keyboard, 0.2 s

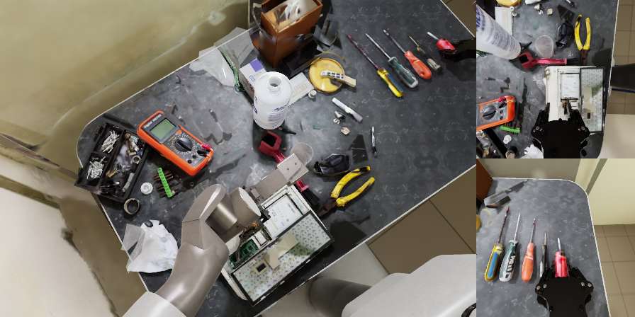R 576 949 572, -34 79 50, 83 0 56, 27. L 33 863 123, 24 95 18, 60 0 -80, 43. Camera 985, -1 97 26, 100 1 0

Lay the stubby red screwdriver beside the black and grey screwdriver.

R> f7 s1 x19
